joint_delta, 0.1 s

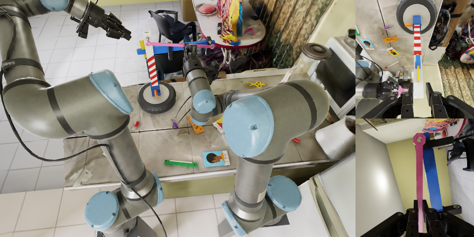R joints 108 -74 123 -230 -102 -259, 579 -37 391, 100 8 0, -2 20 -98, 11. L joints -68 -107 -63 -120 44 -65, 623 202 439, 6 -73 -68, 100 9 -1, 27. Camera -155 49 945, 56 -3 -83, -9 -100 -3

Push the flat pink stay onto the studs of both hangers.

R497511486503503500489 L500500500500500500499
